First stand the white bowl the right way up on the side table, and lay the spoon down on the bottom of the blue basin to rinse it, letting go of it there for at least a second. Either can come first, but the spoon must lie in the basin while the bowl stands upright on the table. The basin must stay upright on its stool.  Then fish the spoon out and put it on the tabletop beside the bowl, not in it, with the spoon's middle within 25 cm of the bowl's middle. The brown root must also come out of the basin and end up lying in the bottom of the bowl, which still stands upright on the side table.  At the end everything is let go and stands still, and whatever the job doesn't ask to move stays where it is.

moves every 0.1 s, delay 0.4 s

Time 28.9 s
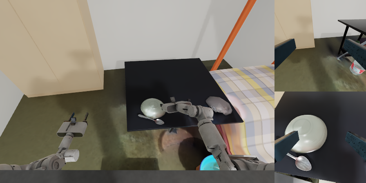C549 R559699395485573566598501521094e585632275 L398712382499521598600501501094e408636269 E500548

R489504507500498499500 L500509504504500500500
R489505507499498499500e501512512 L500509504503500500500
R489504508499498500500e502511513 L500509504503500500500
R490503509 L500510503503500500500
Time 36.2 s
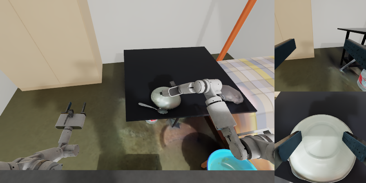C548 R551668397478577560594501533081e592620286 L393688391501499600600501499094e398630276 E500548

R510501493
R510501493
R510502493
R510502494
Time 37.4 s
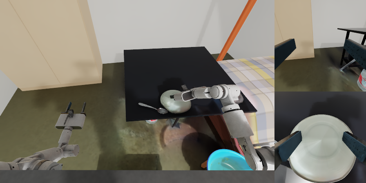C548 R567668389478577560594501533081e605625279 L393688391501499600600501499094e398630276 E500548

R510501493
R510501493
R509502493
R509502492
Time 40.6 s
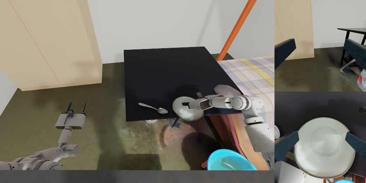C548 R585671379478577560594501534094e621628267 L394688391501499600600501499094e398630276 E500548

R500499500
hold
hold
R498502496507496499460 L500503501501500500500
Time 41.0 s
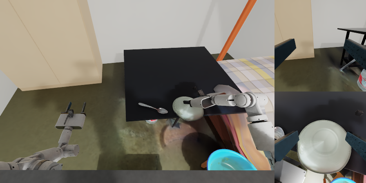C548 R586666378478577560594500534094e622627268 L393688391501499600600501499094e398630276 E500548

R495504491514492498460 L501505503503500500500
R495509488515492498460 L501508503
R495509488516492498463 L500508503502500500500
R495507488516493498476 L499507503
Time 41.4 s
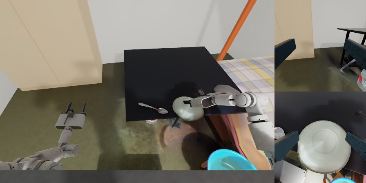C548 R585665379476573564593498536083e624630265 L393688391501498600600501499094e398631276 E500548

R496508488516493497489 L500508503502500500500
R496507487516494496500 L500507503503500500500
R496507487516495497500 L500508503
R496508487515495497500 L500508503502500500500
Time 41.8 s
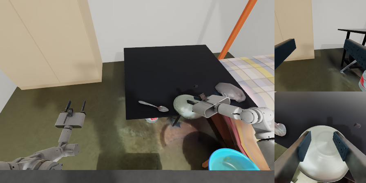C548 R583662377469557576587485547037e633632254 L394686392499495600600501501094e400632276 E500548

R498507487515496496500 L500507503
R498507487515497495500 L499508503502500500500
R499505487515498496500e515509487 L499507504503500500500e500523493
R499507488515498495500 L500509503e501524490
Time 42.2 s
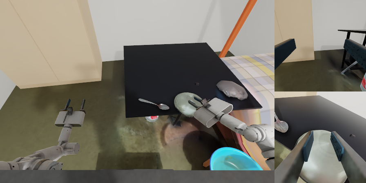C548 R583656370465538586582468547033e640631239 L395682392500491600600501500094e400631275 E500548

R499507487514499494500 L499510502501500500500
R500506487514500495500 L500508503502500500500
R500506487514500495500 L500508503502500500500
R500506487514501494500 L500508503
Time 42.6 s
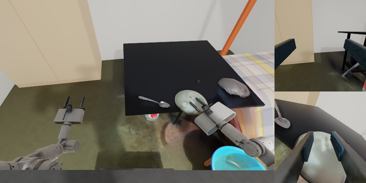C548 R579650364464519591577452541033e643625232 L391676394500488599600501500094e397630275 E500548

R501507488514502494500 L500508503502500500500
R500505488513502493500e492525489 L499505505503500500500e500525491
R501507487513503493500 L500510504e501529486
R502507488513504494500 L499512502501500500500
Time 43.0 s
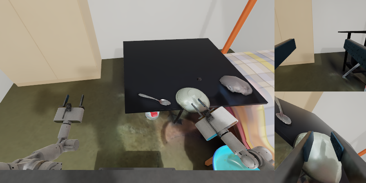C549 R581650364466502594573437528033e644629233 L393678399500487599600501500094e398634279 E500548

R502507488513505493500 L499509503
R502508488513506492500 L500510504502500500500
R502508489512507492500 L500507505e498510513
R502509489512509492500 L500510503502500500500
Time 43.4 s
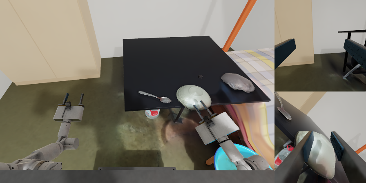C548 R580643352469486594566426511033e638628222 L391671394500483599600501500094e397631273 E500548

R503509489512509492500 L499510502
R503511491511510491500 L499511501502500500500
R503510493511511490500 L500510500
R502512494510512491500 L500511500501500500500
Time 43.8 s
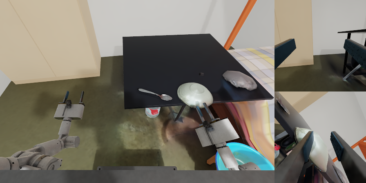C549 R583639349477471593556418488033e631632220 L394668398500481598600500500094e399628280 E500548

R502511496509513491500 L500510500
R501511499507512491500 L500510500501500500500
R501510500506512492500 L500509500
R501508500504509495500 L500507500
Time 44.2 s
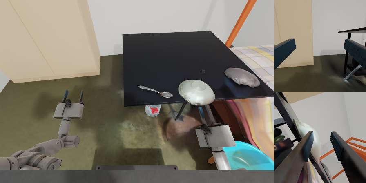C549 R582637346487459590539414466033e616636219 L391666399500479598600500500094e396628280 E500548

R501506502503507496500e486513504 L499505500502500500500e500511500
R501508503503507495500 L500506500
R500507503502507495500 L500506500
R499505502502506496500 L500504500
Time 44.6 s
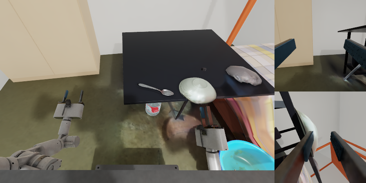C548 R585639350495452588524414454033e610640226 L393667398498478598600500502094e400629280 E500548

R500506502501505497500 L500504500
R501505503500505498500 L500503500
R501504502501505498500 L500503500
R500504502501504498500 L499504500
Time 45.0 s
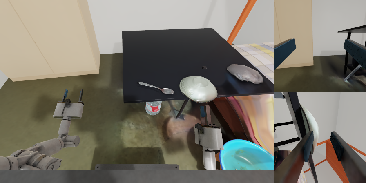C549 R583632347502449586511415449033e598635223 L392660400501477597600500499094e396622283 E500548

R500504502501503498500 L500504500
R500503502501503498500 L500503500
R500502502
R500502502500502499500
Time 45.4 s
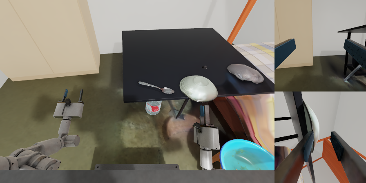C549 R583633348506448585504415447033e594635226 L392659401501477597600500499094e395622283 E500548

R500502501500503498500 L500502500
R500502501 L500502500
R500503501500502499500 L500502500
R500503502 L500501500
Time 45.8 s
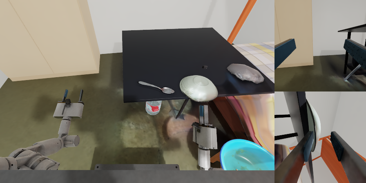C549 R583634349508447584500415447033e592636228 L392660401501477597600500499094e395622283 E500548

R500502502500502499500 L500501500
R500502502500503499500 L500501500
R500503502500502499500 L500501500
R500502501501502499500 L500502500
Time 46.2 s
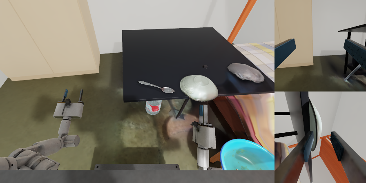C549 R583634349510447584497415447033e590635229 L392659401501477597600500499094e395622283 E500548

R501502501501502499500 L500502500
R500502502500502499500 L500502500
L500502500
hold
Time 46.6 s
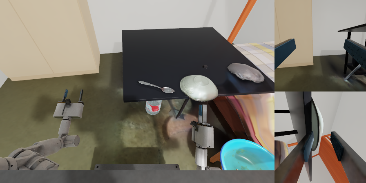C549 R583635350512446583494416446033e588636231 L392660401501477597600500499094e395622283 E500548

hold
hold
R501497504
R502494509
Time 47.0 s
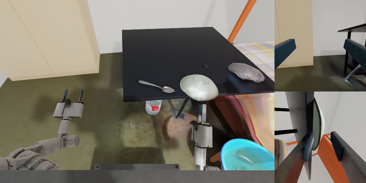C548 R590638354512446583493416447033e596639235 L399663402500476597600500500094e403626285 E500548

R502493510
R502494510
R502494511
R501493511
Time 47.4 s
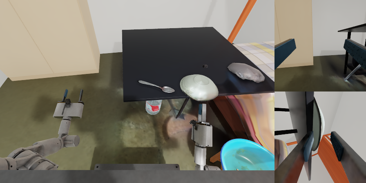C548 R590637355512446584493416447033e596639236 L399663402500476597600500500094e403626285 E500548

R501494509
R502495508
R502495508
R501495508
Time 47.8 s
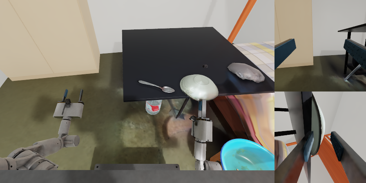C548 R591634360512446584493416447033e596639238 L399663402500476597600500500094e403626285 E500548

R500497505500499500467
R500499501500499500467
R500500500500500500478
R500501500500501499488
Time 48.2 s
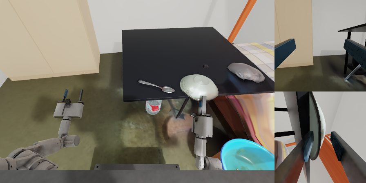C548 R591632363512446584493416447033e597639239 L399663402500476597600500500094e403626285 E500548

R500501500500500499489
R500501500500500500489
R500501500500500500489
R500495500
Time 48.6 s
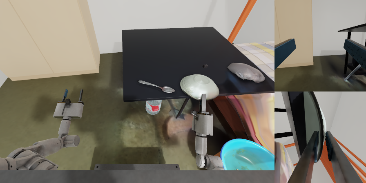C548 R592630364511445583493416446012e597639240 L399663402500476597600500500094e403626285 E500548

R500490500
R500489500
R500488500
R501489500
R501489500
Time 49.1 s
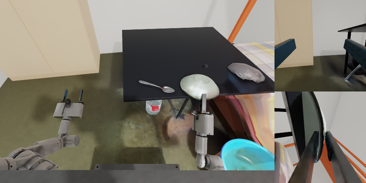C548 R592628364511445583493416446011e597639239 L399663402500476597600500500094e403626285 E500548

R500488499
R500487499
R500487499
R500488500
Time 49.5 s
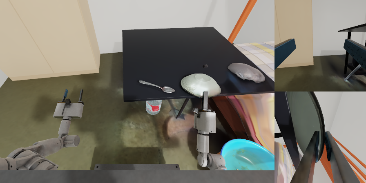C548 R592624364511447584492415447010e598639236 L399663402500476597600500500094e403626285 E500548

R500488500
R500487499
R500493499
hold
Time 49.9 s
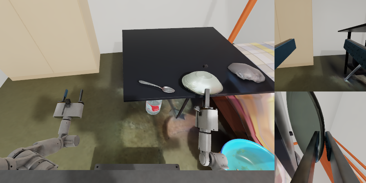C548 R592619364511447584492415447010e598639234 L399663402500476597600500500094e403626285 E500548

hold
hold
hold
R503498505501496506491
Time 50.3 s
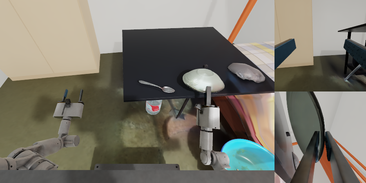C548 R592616364511447584492415447010e599639233 L399663402500476597600500500094e403626285 E500548

R506496510502493512491
R506495511502492513491
R506496511501491513491
R506495511500490513491
R506494510500490513491
R506494510500490513491
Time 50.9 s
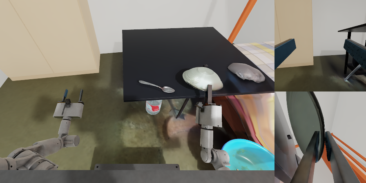C548 R594614367512447584509417446010e602639236 L399663402500476597600500500094e403626285 E500548

R506493510500490513491
R505493509499490514491
R506493509499490514491
R506493509499490514491
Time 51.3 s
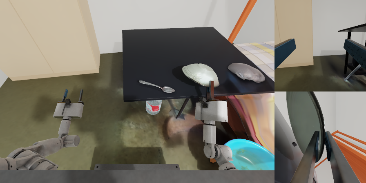C548 R597612372510449586535421449010e608639239 L399663402500476597600500500094e403626285 E500548

R506493509498490515491
R506494509497489515491
R505493509497489514491
R505494508497490514491
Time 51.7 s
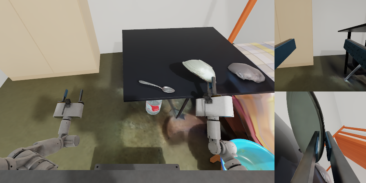C548 R599609376507452588558431457010e615639241 L399663402500476597600500500094e403626285 E500548

R505495508497490515491
R506496507496490515491
R506496507495490515491
R505498507495490515491
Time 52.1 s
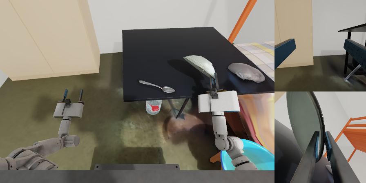C548 R601607380503458591578445471010e623637242 L399663402500476597600500500094e403626285 E500548

R505498506495490514491
R505499506494491514491
R505500506494491515491
R504501505493491515491
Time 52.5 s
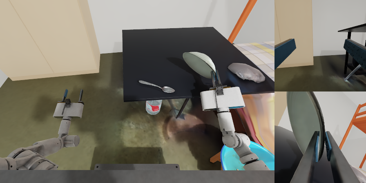C548 R603605383498465594593464488010e630635244 L399663402500476597600500500094e403626285 E500548

R504502505493491514491
R505503505493491514491
R505503504492492514491
R504504504491492514491
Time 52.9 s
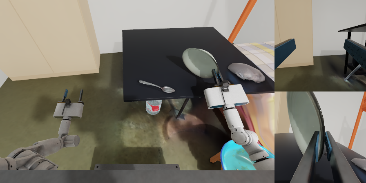C548 R605605385492473596599485504010e638631245 L399663402500476597600500500094e403626285 E500548

R504505504491492514491
R505505504490492514491
R504505503490493514491
R504506503490494513491
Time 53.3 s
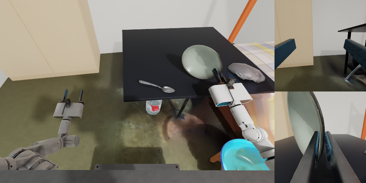C548 R607607387484483597598509517010e646627246 L399663402500476597600500500094e403626285 E500548

R504508503489493513491
R504508502488493513491
R504507502488494513491e503499503
R504508502487495512491e501499504
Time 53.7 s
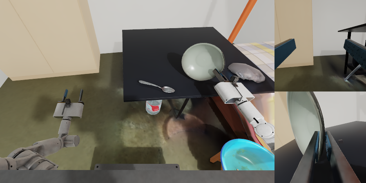C548 R608610388476494597591532525010e653623247 L399663402500476597600500500094e403626285 E500548

R504509502487495512491
R504509501487495511491
R504508501486496511491
R504508501485496510491
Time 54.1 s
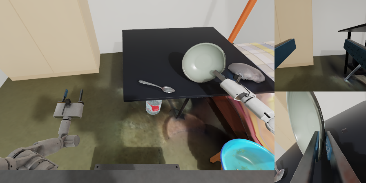C548 R609614389467507594580555524010e657620249 L399663402500476597600500500094e403626285 E500548

R504508500485496509491
R504507500485497508491
R504506500484497508491
R504505500484498508491
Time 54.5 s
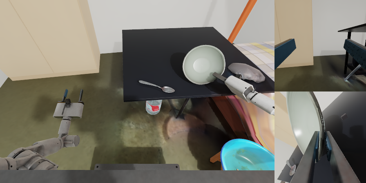C548 R611618389458521589568572515010e662614253 L399663402500476597600500500094e403626285 E500548

R504504500484499508491
R504504499483499506491
R503502500483499505491
R503501500483499504491
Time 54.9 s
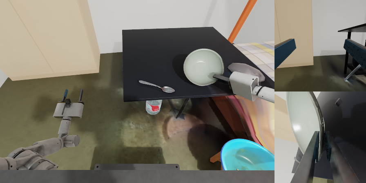C548 R613621389451536580558582498010e667607260 L399663402500476597600500500094e403626285 E500548

R503501499483500504491
R503500498483501503491
R503500498482501502491
R502502500487501501492
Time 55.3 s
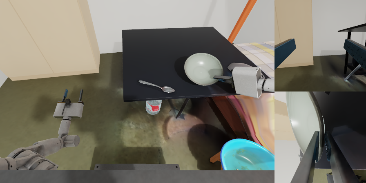C548 R614624388446552566551582477010e668599269 L399663402500476597600500500094e403626285 E500548

R501503501493501500492
R500506500496500500492
R500507500
R500504500500500500528
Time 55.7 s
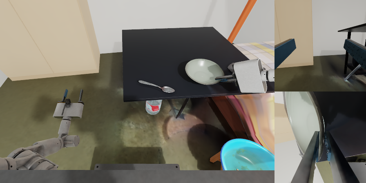C548 R616625387446566553548575456009e667593279 L399663402500476597600500500094e403626285 E500548

R500501500500500500527
R500500500500500500519
R500500500500500500506
hold
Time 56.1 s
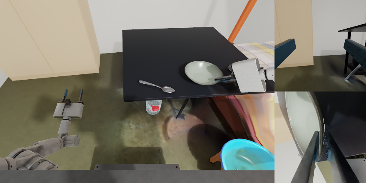C548 R616627387446567551548574453017e665592281 L399663402500476597600500500094e403626285 E500548

hold
hold
R503497497
R506493494
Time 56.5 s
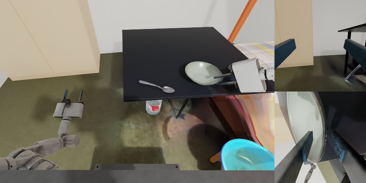C548 R616627387446567551548574453036e666592281 L399663402500476597600500500094e403626285 E500548

R508491493
R508492493
R507492493
R507492493
R508492493
R508492493
